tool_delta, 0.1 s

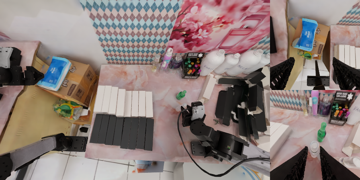R 254 595 128, -15 52 84, 98 -1 18, 31. L -441 391 221, 1 87 49, 100 0 -2, 94. Camera 705, -2 93 36, 100 2 0

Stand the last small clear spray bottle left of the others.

R550499497496501505501 L500500500500500500500
